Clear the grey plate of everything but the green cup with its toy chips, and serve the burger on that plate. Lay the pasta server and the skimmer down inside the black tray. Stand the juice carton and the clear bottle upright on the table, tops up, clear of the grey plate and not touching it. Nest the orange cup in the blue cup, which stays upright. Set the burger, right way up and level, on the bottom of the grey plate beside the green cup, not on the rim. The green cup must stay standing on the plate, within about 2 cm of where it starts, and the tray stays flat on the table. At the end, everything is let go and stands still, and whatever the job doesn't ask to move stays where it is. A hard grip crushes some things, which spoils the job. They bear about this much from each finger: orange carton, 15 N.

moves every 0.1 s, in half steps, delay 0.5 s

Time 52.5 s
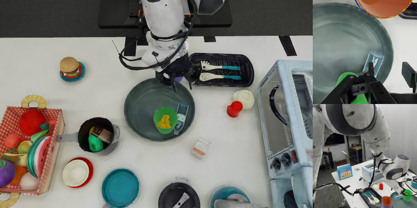C563 R521665341525596487596474495047e502527438

R510508493505504489500
R509506496506502491500
R509506496506502491500
R509506496506502491500
R507506495504502492500
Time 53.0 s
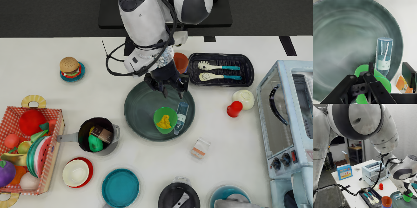C563 R516664336528595487592469476047e500529436

R504504495501500494500
hold
hold
hold
R502498503
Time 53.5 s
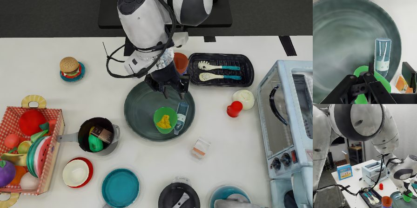C563 R517664336531594488591467474047e499530435

R502498503
hold
hold
hold
R498500504
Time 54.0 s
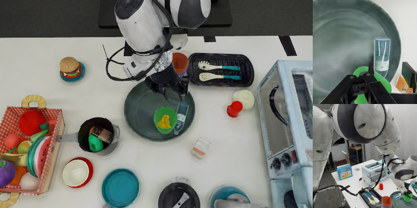C563 R517665335532594488590466473047e498531434

R498500504
R504512502
R508524502
R520556498500502500500
R530586491498504501500
